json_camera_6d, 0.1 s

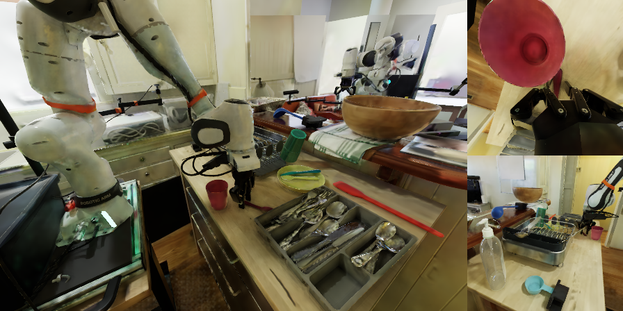R 40 163 608, 9 91 41, 53 -40 75, 39. Camera 426, -5 -90 -44
{"arm": {"position": [0.040, 0.163, 0.608], "rotation": [-0.843, -0.152, 0.515, 0.530, -0.396, 0.750], "gripper": 0.039}}

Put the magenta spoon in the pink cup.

{"arm": {"position": [0.035, 0.163, 0.613], "rotation": [-0.849, -0.145, 0.509, 0.521, -0.395, 0.757], "gripper": 0.039}}
